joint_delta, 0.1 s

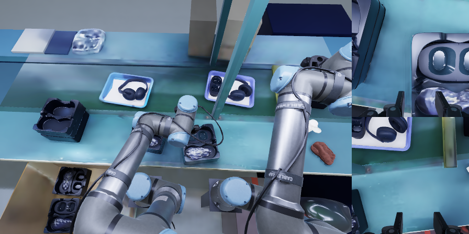R joints -104 -71 -97 -94 92 -7, 341 -420 421, 18 -2 -98, -11 -99 0, 42. L joints -103 -69 -133 -70 90 -23, 269 13 161, 0 0 -100, 17 -99 0, 42. Camera -96 33 1068, 46 3 -89, 5 -100 -1

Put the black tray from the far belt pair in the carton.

L506473481548500506499
